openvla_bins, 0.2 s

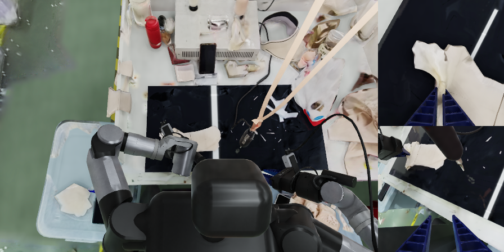R 287 178 1082, -65 -19 74, 76 -28 59, 32. L -68 79 1234, -22 -13 97, 87 -47 13, 9. Camera 1224, 0 -29 -96

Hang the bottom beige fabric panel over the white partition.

128 128 128 128 128 128 80 128 126 128 129 128 128 0
